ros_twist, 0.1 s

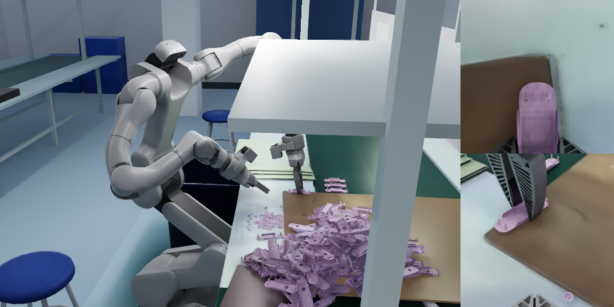R 218 89 67, 42 65 -64, 84 -54 0, 0. L 304 250 25, 19 4 -98, -21 98 0, 29. Base. Camera 818 -1413 809, -42 84 -34, 89 45 0

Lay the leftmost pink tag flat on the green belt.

right_twist: {linear: {x: 0.000, y: 0.000, z: 0.000}, angular: {x: 0.00, y: 0.00, z: 0.00}}
right_gripper: {position: 0.000}
left_twist: {linear: {x: 0.002, y: 0.019, z: 0.040}, angular: {x: 0.00, y: 0.00, z: 0.00}}
left_gripper: {position: 0.026}
cmd_vel: {linear: {x: 0.000, y: 0.000}, angular: {z: 0.00}}
